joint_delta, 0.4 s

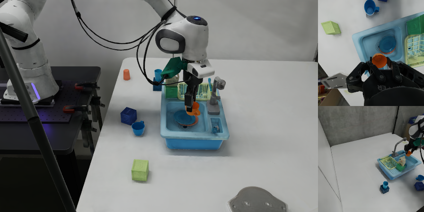R joints 4 39 -16 -104 14 140 -1, 641 -118 171, 0 0 -100, 29 96 0, 55. Camera 536 -1041 846, -2 81 -59, 100 2 0

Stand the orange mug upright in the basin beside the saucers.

R477551513562506490480460
